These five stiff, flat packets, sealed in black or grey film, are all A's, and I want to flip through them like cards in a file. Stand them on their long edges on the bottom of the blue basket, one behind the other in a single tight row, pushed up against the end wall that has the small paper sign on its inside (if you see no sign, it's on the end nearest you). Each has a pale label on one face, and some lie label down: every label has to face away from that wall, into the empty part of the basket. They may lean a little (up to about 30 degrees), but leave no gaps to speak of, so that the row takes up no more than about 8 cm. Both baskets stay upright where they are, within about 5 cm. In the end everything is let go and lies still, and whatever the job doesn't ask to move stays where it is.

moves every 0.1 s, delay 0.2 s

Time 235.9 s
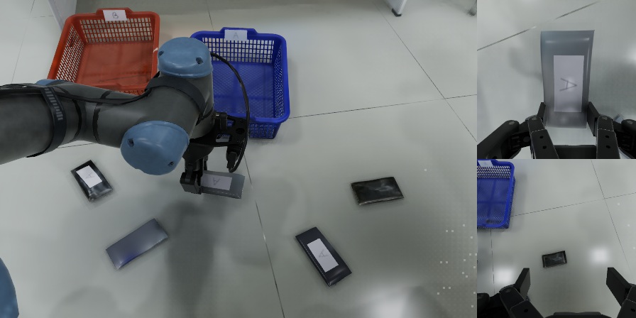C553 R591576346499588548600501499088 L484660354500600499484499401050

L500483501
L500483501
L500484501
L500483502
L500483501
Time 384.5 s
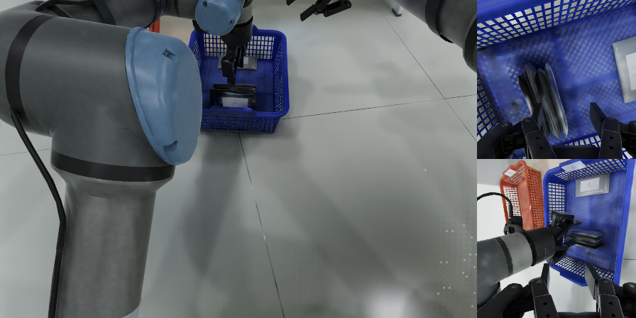C553 R533610432429571503570571497044 L502657435500600507531493595060

L501501525507529504500
L501501526507529505500
L501500527508530505500
L501500526508530506500
L500500526508529506500
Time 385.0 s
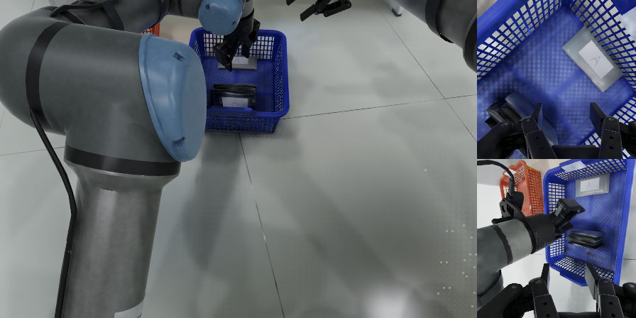C553 R533610432429571503570571497044 L503656447501598518573487567060

L500500524507528507500
L500500523507527507500
L500499521506525508500
L499500519506522508500
L499500517505520507500
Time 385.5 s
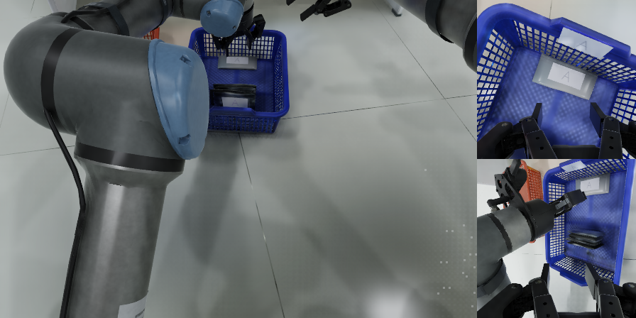C553 R533610432429571503570571497044 L504655458502596529594489531060

L500501514505517506500
L500501512504514505500
L500502508503510504500
L500502505501506503500
L499502502
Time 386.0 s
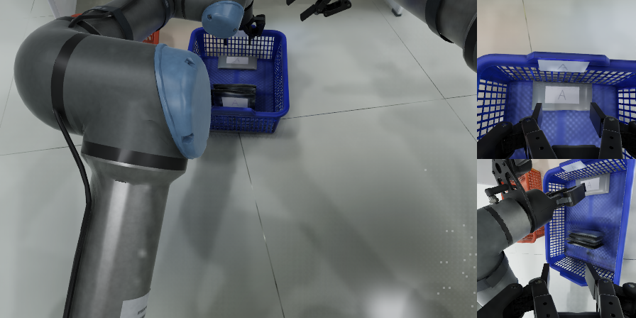C553 R533610432429571503570571497044 L504653465502593536600498500060

L499503501
L500504500
L500504500
L500504500
L500503500
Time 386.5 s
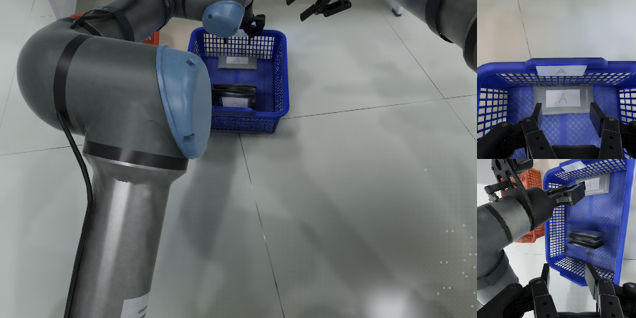C553 R533610432429571503570571497044 L503653466502593538600500495060

hold
hold
hold
hold
L500505501500500500476
L500510503500500500476
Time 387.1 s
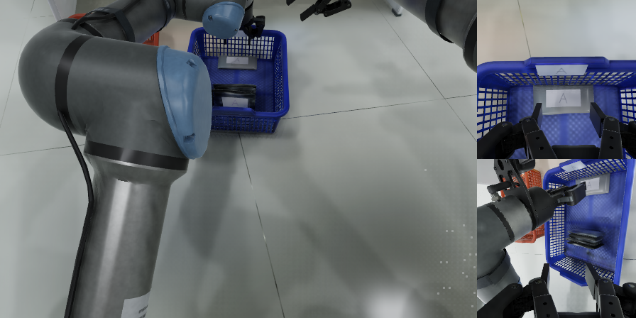C553 R533610432429571503570571497044 L503654466502593537600500495060

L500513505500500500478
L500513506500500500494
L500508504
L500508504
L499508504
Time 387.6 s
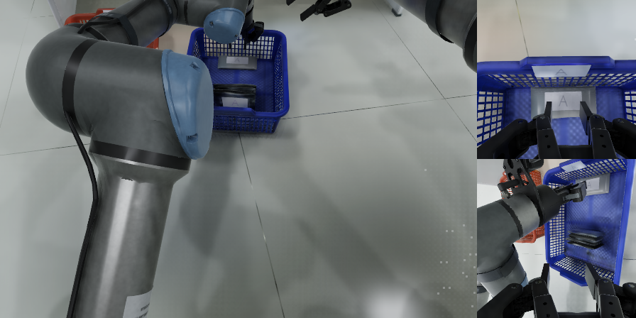C553 R533610432429571503570571497044 L504659468501593537600500495036

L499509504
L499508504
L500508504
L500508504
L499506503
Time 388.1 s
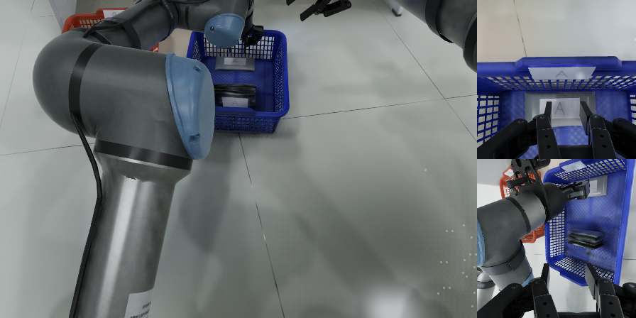C553 R533610432429571503570571497044 L504662469501593537600500495036

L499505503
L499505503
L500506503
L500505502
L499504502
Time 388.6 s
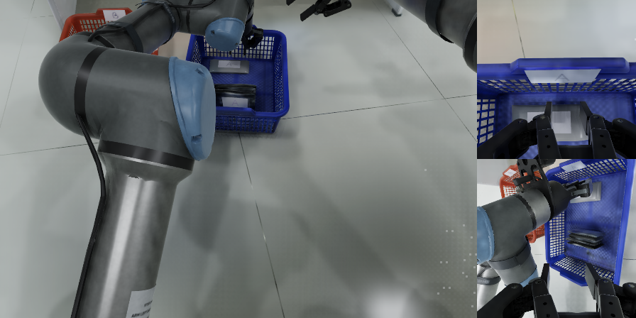C553 R533610432429571503570571497044 L504665470501593537600500495036

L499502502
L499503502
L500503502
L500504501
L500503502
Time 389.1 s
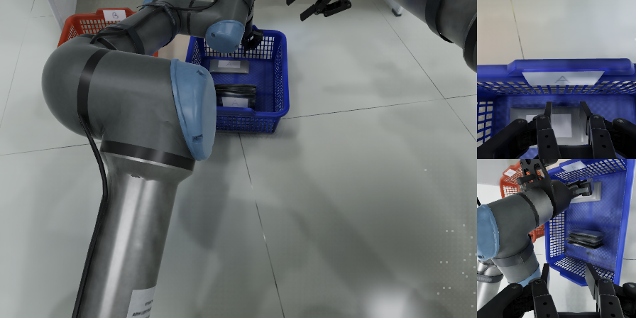C553 R533610432429571503570571497044 L504667471501593537600501495036

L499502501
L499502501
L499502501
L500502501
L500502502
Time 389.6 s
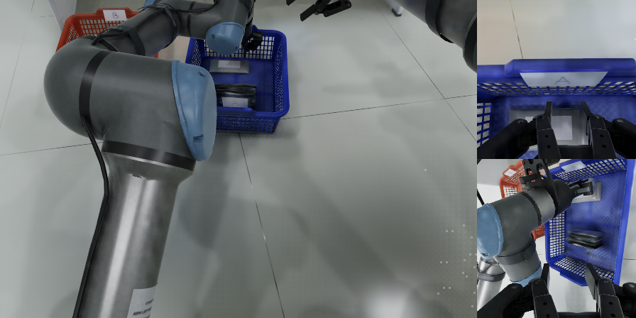C553 R533610432429571503570571497044 L504668472501593537600501495036

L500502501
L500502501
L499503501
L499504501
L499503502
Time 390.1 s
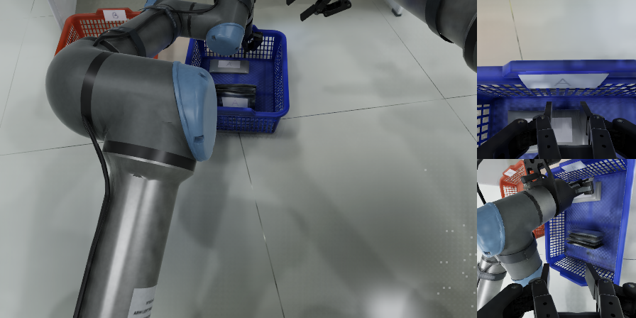C553 R533610432429571503570571497044 L504669472501593537600501495036

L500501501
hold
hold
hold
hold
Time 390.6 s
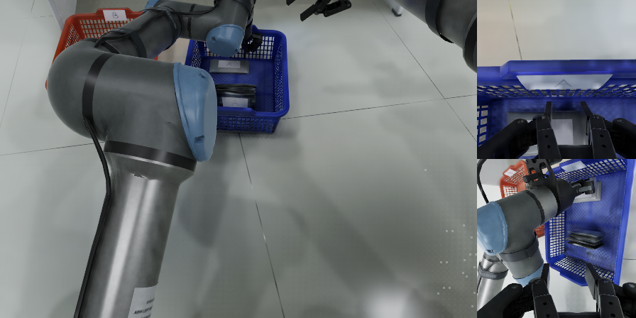C553 R533610432429571503570571497044 L504670472501593537600501495036

L497499501502500499500
L495499502504500499500
L493497502505500499500
L495495502505500500500
L494495502505500500500
L495496502504500500500
L495496502504500500500
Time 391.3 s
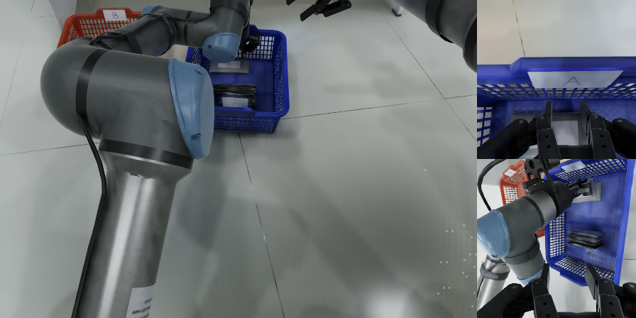C553 R533610432429571503570571497044 L502670473502591542600500495036

L496497502503500500500
L495497502504500500500
L496497502503500500500
L496497501
L497496501502500500500
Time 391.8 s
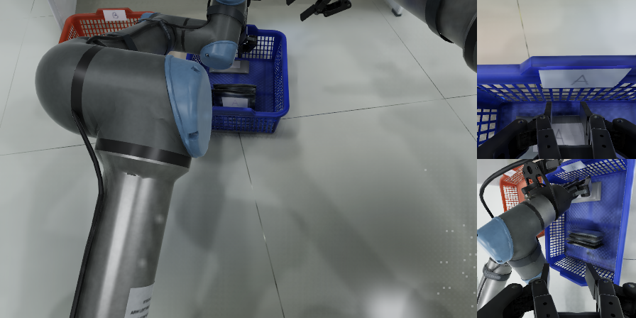C553 R533610432429571503570571497044 L500670474502588547600500495036

L497497501
L497497501503500500500
L497497502
L496498501503500500500
L497497502
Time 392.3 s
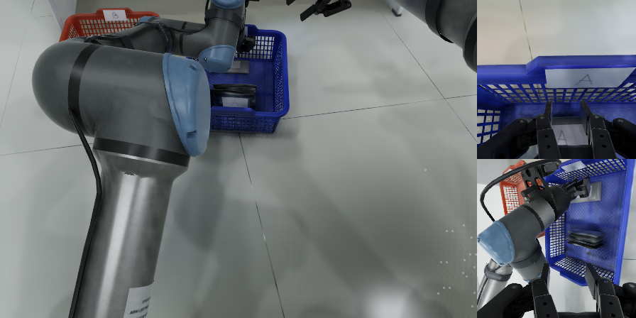C553 R533610432429571503570571497044 L499670474503587550600500495036

L496498501503500500500
L497497502
L496498501503500500500
L497497501
L498498501
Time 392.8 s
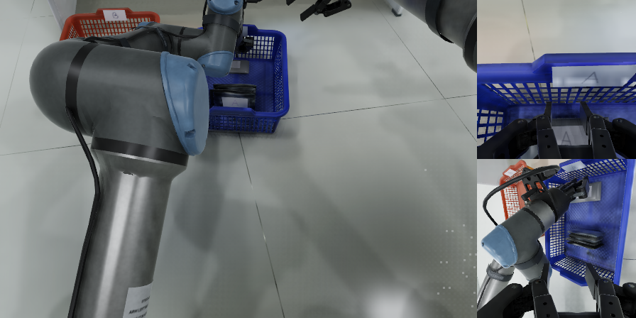C553 R533610432429571503570571497044 L498670474503585553600500495036

L499497501
L499497501
hold
hold
hold
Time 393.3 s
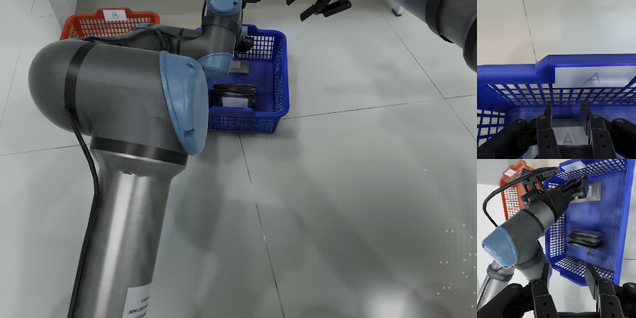C553 R533610432429571503570571497044 L498670475503584554600500495036

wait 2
L500502500
L500503500
L500505499
L500507498
L500508497
L500508497498500500500
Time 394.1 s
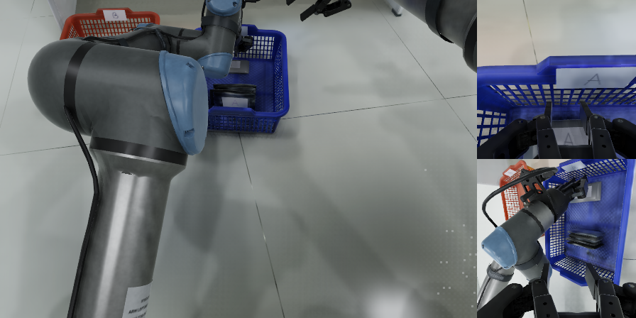C553 R533610432429571503570571497044 L497669475503584554600500495036

L500508495496500500500
L500507494494500500500
L500505492494500500500
L500504491493500500500
L500504491494500500500
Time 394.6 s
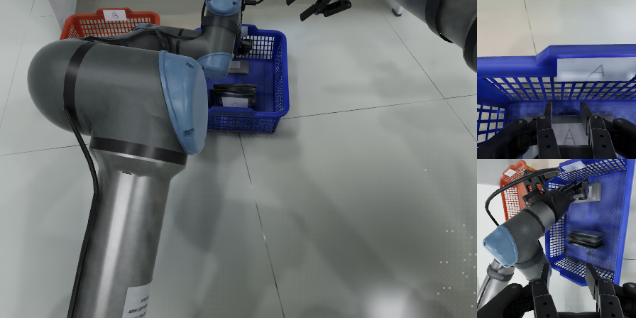C553 R533610432429571503570571497044 L497671473503586551600500495036

L501504493494500500500
L501504493495500500500
L501504493495500500500
L501504493495500500500
L500504496496500500500
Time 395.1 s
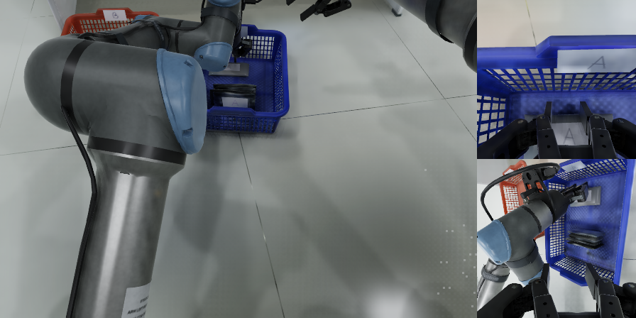C553 R533610432429571503570571497044 L497671470502590544600500495036

L500504496497500500500
L500504497497500500500
L501504495497500500500
L501504495496500500500
L501504496
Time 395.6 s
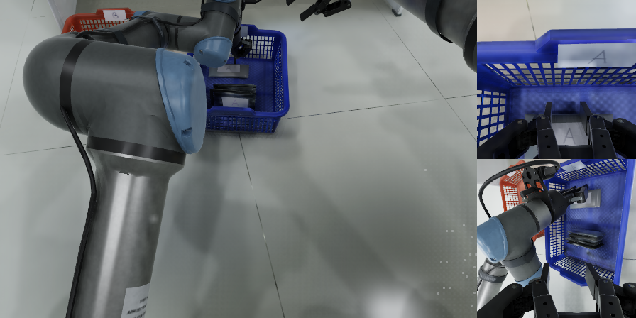C553 R533610432429571503570571497044 L497671468502592539600500495036

L501504496497500500500
L501504497
L501504496497500500500
L501504496496500500500
L501504495496500500500
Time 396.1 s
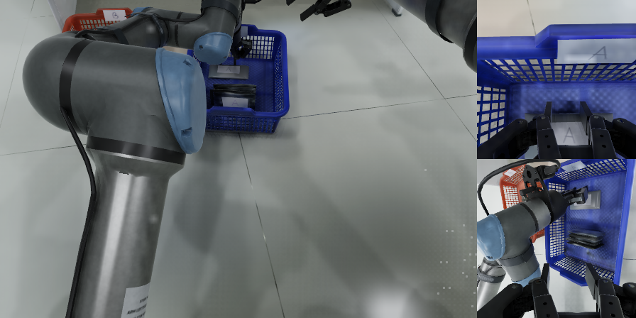C553 R533610432429571503570571497044 L497671467502593537600500495036

L501504496497500500500
L500504496
L500504495497500500500
L500504496497500500500
L501504497
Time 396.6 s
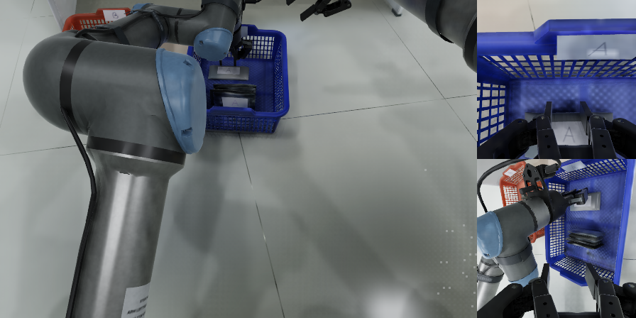C553 R533610432429571503570571497044 L497672466501594533600500495036

L501504499
L501504499
L501504499
L501504499
L501503499
L501503499
L501503499
L501503499
L501503499
L501503499
L501503499
L500503499
L500498498
L501493498
L500488498498505501540
L499485499499510501540
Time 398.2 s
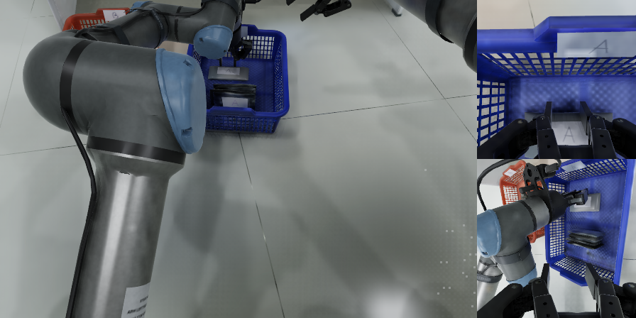C553 R533610432429571503570571497044 L497671465501595531600500495036

L498486498498517502540
L496490497498519503527
L496493496497521504515
L496492497498521504500
L497492497497521503500
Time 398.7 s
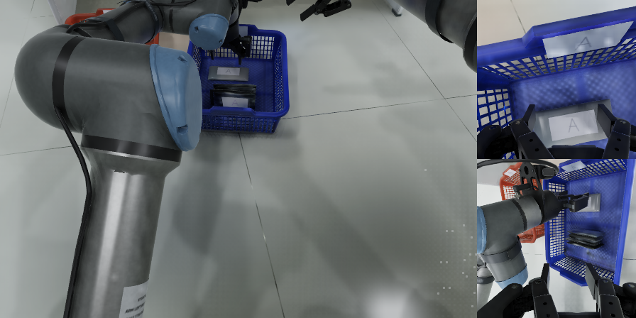C553 R533610432429571503570571497044 L496668464504596527597503475077

L497491498497521503500
L496492498497521503500
L496495497497522504500
L496496496497522504500
L496496496497521503500
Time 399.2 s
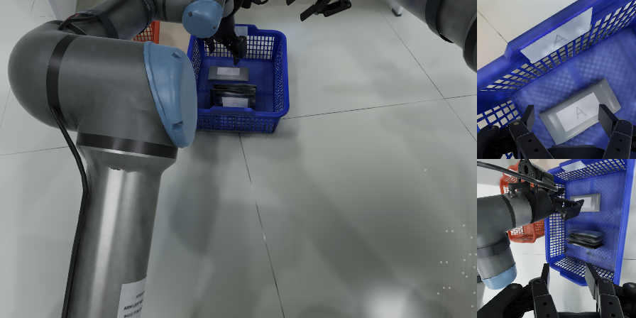C553 R533610432429571503570571497044 L494665462507598520583506444078

L496496496497521503500
L496496497497521503500
L496496497497522504500
L496496497497521503500
L496496496497521504500
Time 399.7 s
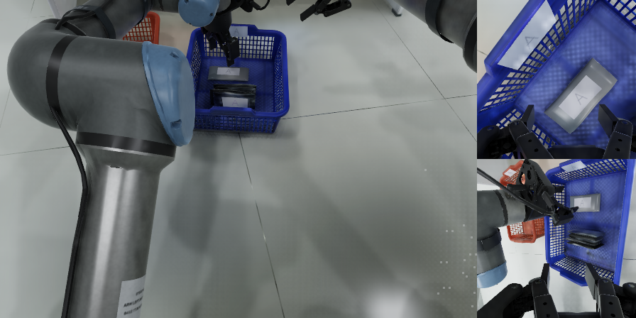C553 R533610432429571503570571497044 L493663460507599513561506421078

L496496496497521504500
L496496496497521504500
L496496497497522503500
L496496497497522503500
L496496497497522504500
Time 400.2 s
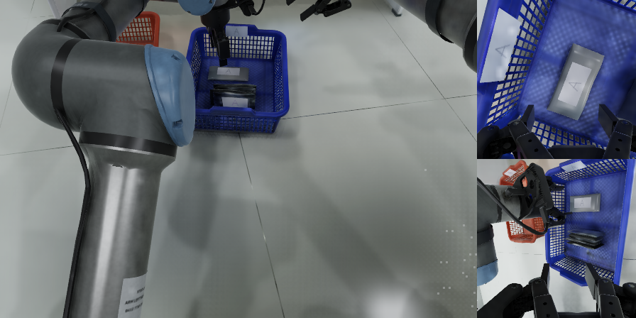C553 R533610432429571503570571497044 L491661458505600506529504404078

L495496496497521504500
L496496496497521504500
L498498498498513502500
L499499500499506501500
hold
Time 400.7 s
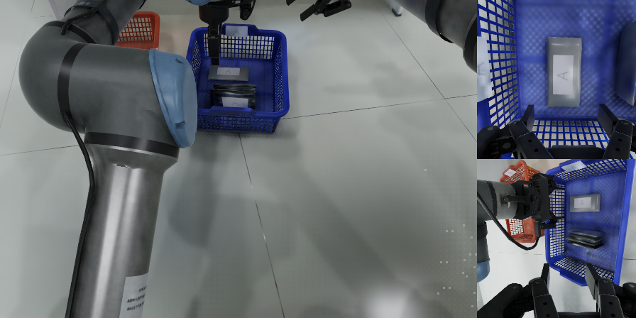C553 R533610432429571503570571497044 L489660457501600500498500400078

hold
hold
hold
L500505500501499500500
L500510500
L501514500500498500500
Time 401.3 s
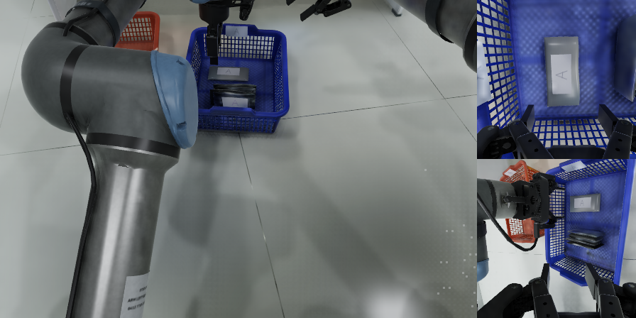C553 R533610432429571503570571497044 L489660457500600499493499400078

L501511501
L501515500500498500500
L501516500
L501516499
L501515500
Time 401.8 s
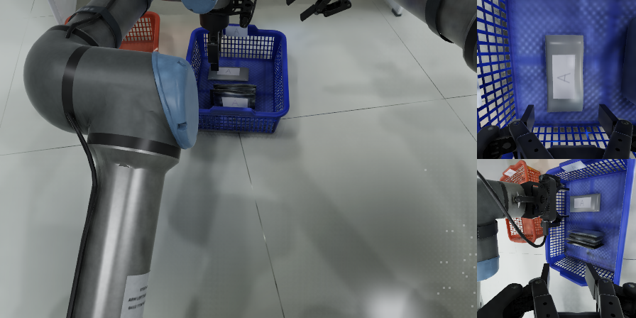C553 R533610432429571503570571497044 L489666457500600500495500400078

L501516499
L501516500
L501515499
L501513499
L500508499500499500460
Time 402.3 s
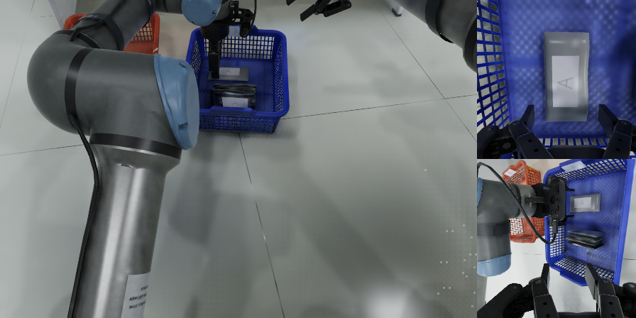C553 R533610432429571503570571497044 L489672457500600500496500400078

L500503499500499500460
L500501499500500500460
L501500500500500500460
L501499500500500500460
L500499500500500500460
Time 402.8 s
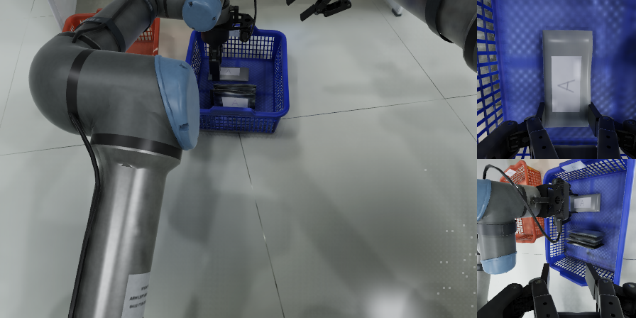C553 R533610432429571503570571497044 L489675457500600500496500400052

L500494499500500500460
L500489500
L500483500
L501481501
L501480501
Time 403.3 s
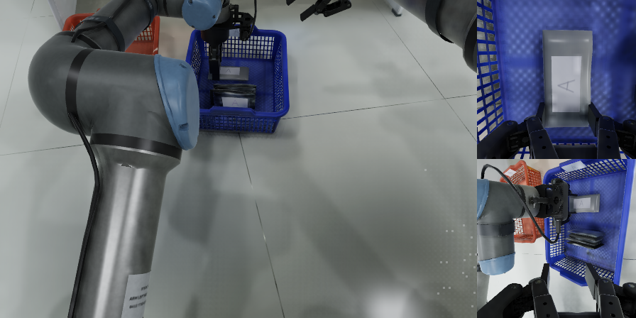C553 R533610432429571503570571497044 L489674457500600500496500400052

L501480501
L500480501
L500480500
L500480501
L500480501
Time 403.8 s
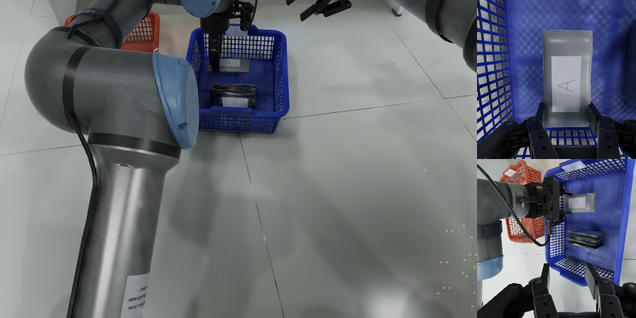C553 R533610432429571503570571497044 L489666457500600500496500400052

L500487501
L500493500
L500496501
L500496501
L500497501
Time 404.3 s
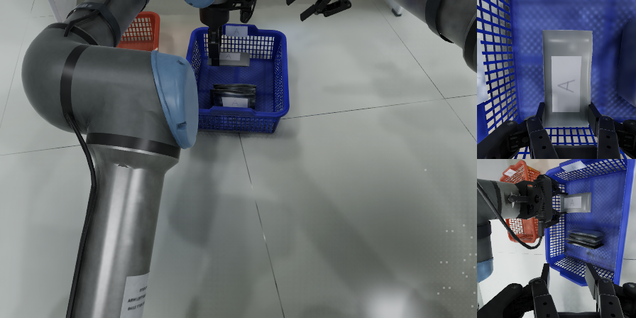C553 R533610432429571503570571497044 L489662457500600500496500400052

L500498500
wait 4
L501499500
L502498498499496498490
L503497494498491496490
L505495491497485492490
L505494488496480490490
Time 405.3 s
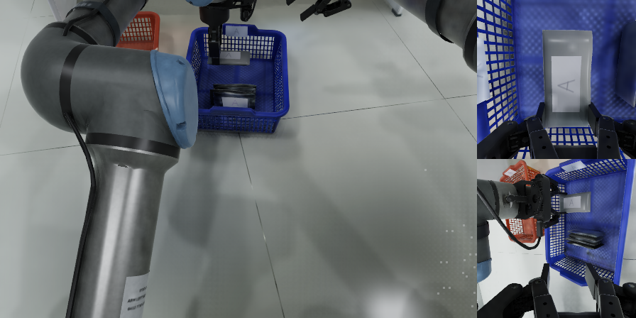C553 R533610432429571503570571497044 L489660456501600500499500400052

L507492486495476489490
L509490483494473488490
L510487481493471486490
L510484480491469485490
L510482479489468485490
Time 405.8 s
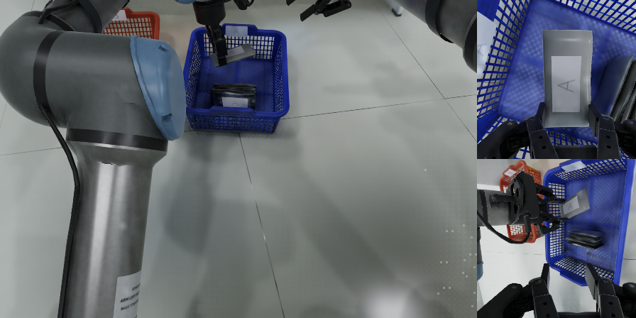C553 R533610432429571503570571497044 L492657450518598496533490406052

L511480478487467485490
L511479477485467484490
L511477477484468484490
L510476478484471485490
L509476479484473486490
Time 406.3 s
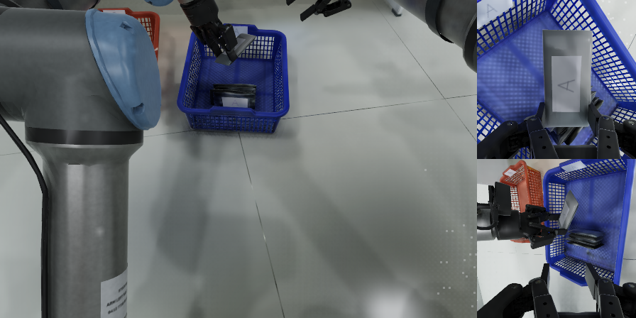C553 R533610432429571503570571497044 L497649441542591494566465433052

L507477481484475487490
L506479483484477488490
L505481486486481490490
L504484488488485491490
L503488491491489493490
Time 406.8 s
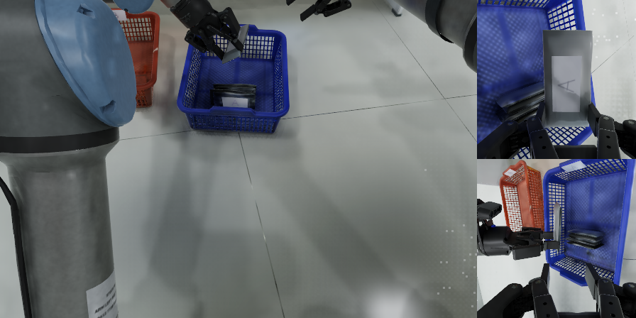C553 R533610432429571503570571497044 L501637432564577496575436481052

L502493494495493496490
L501497498498497498490
hold
hold
hold
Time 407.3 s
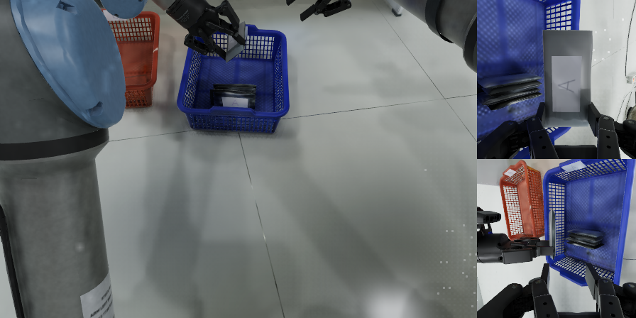C553 R533610432429571503570571497044 L502633428571571497571429497052

hold
R486509505
R454529514
R425548520
R428546516
R461525508
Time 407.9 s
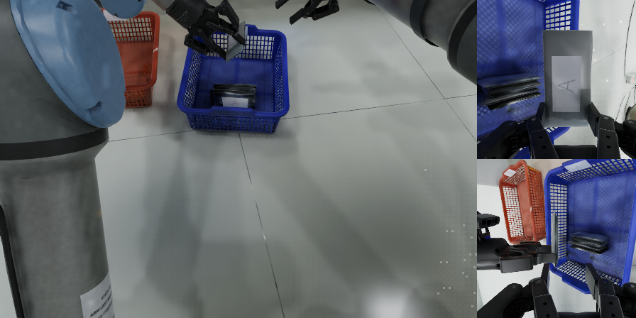C553 R528613434429570503570571497044 L502633429571571497570429497052

R489507503
hold
hold
hold
hold
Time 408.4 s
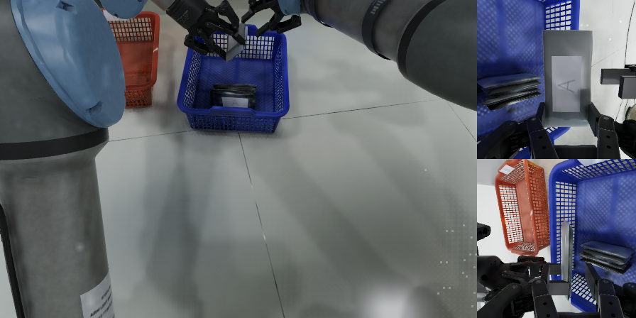C553 R509624438429571503570571497044 L502633429571570497570429497052

R497504500
R494508500
R490511500
R489512500
R489512499
R489512499
R490511499
R491510500
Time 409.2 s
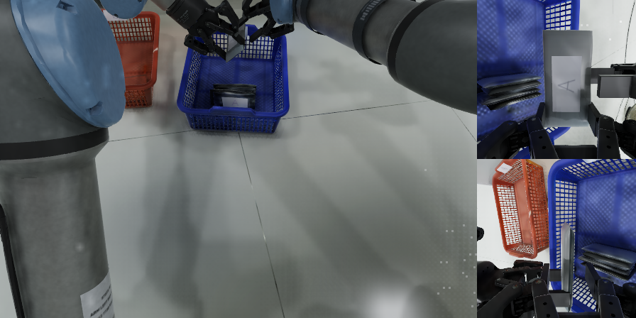C553 R506628438429570503570571497044 L502633429571570497570429497052

R494507500500500500460
R497504499500500500460
R499501499500500500460
R500501499500500500473
R500500500500500500486
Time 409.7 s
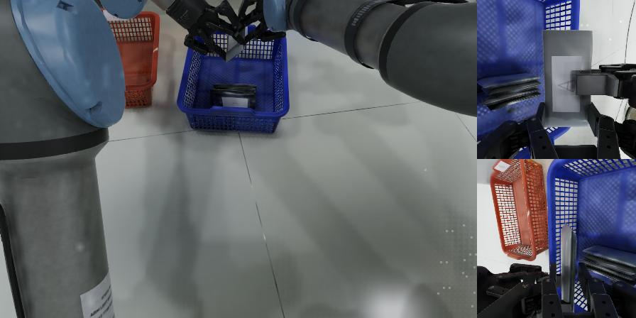C553 R503632438429570503570571497021 L502633429571570497570429497052

R499500500500500500486
R500500500500500500486 L500500500500500500526
R500500500 L500500500500500500526
R500500500 L500500500500500500526
L500500500500500500519
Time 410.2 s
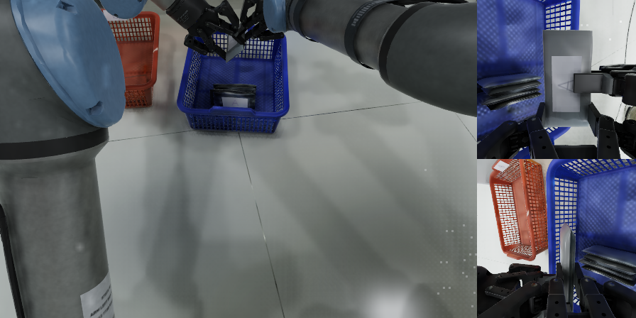C553 R503632438429571503570571497014 L502633429571570497570429497055

L497497500500500500506
L494494500
L492492500
R503496499 L492489500
R506493499 L490488501
